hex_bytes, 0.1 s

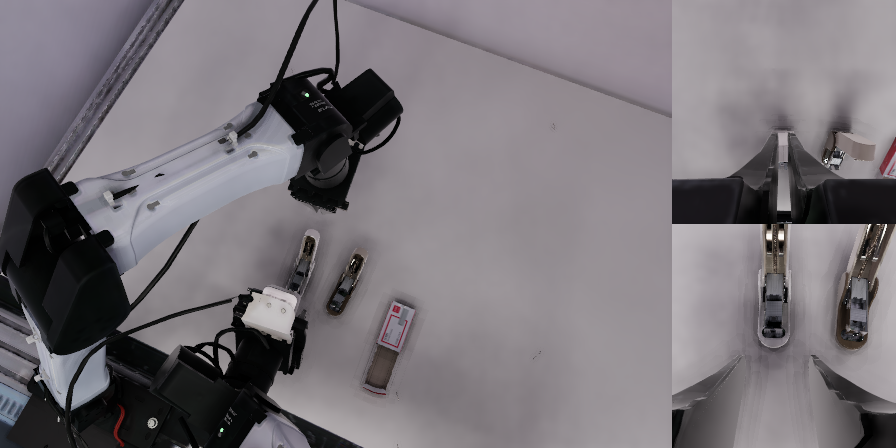R -67 716 104, 32 42 85, 94 -3 -34, 45. L -14 663 251, 7 98 21, 94 1 -35, 3. Camera 759, 1 95 31, 100 -1 0

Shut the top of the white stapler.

800800800800800800822800800800800800800F96
